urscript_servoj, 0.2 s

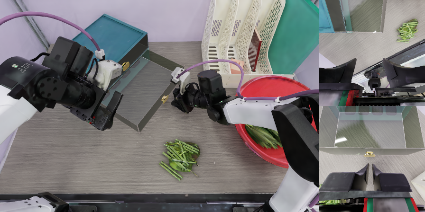R joints 26 109 54 20 -26 -17, 391 -38 57, 47 72 -50, 84 -54 0, 12. L joints -25 78 79 -66 3 7, 251 186 214, 34 -22 -91, -54 -84 0, 86. Camera -7 4 707, 50 2 -86, 1 -100 -2
servoj([0.4574, 1.8995, 0.9499, 0.3546, -0.4527, -0.2981]) # right
rq_move(219) # right
servoj([-0.4373, 1.3619, 1.3723, -1.1601, 0.0472, 0.1225]) # left
rq_move(0) # left

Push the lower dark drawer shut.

servoj([0.4999, 1.9934, 1.0602, 0.3598, -0.4227, -0.2566]) # right
rq_move(221) # right
rq_move(1) # left
